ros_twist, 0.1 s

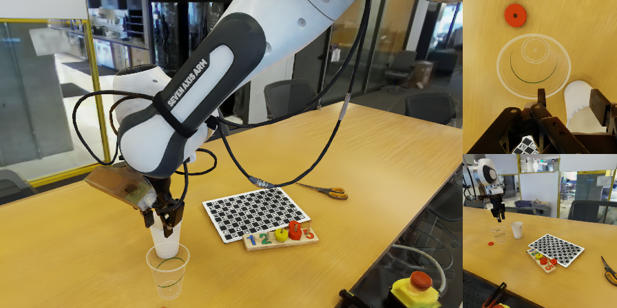R 568 156 161, 3 -7 -100, 98 20 1, 52. Camera 105 450 593, 60 -68 -42, -74 -68 4

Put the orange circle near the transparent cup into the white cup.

twist: {linear: {x: -0.110, y: 0.091, z: -0.011}, angular: {x: -0.09, y: -0.06, z: 0.35}}
gripper: {position: 0.052}
